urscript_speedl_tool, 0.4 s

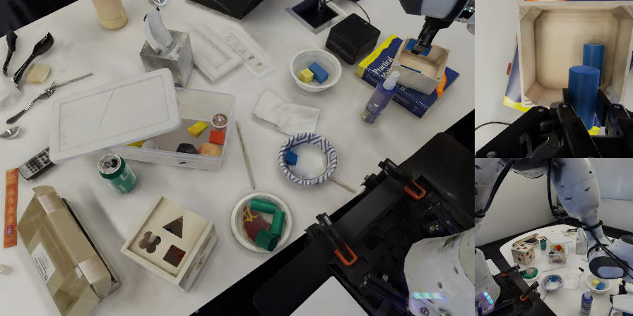R 496 680 694, 9 99 15, -47 17 -87, 28. Camera 830, 0 89 46, 100 0 0

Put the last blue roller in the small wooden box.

speedl(in_tool([0.055, -0.028, 0.096, 0.05, 0.01, 0.01]), a=5)
rq_move(255)
